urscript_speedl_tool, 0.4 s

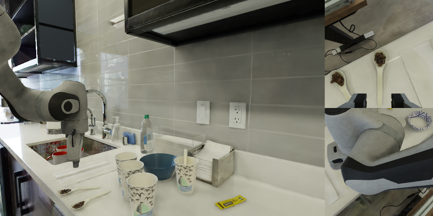R -311 254 646, -1 100 -1, -36 0 93, 28. Camera 367, 0 9 100, 100 0 0

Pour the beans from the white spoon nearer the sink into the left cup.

speedl(in_tool([-0.010, 0.006, 0.098, 0.00, 0.00, 0.00]), a=5)
rq_move(160)
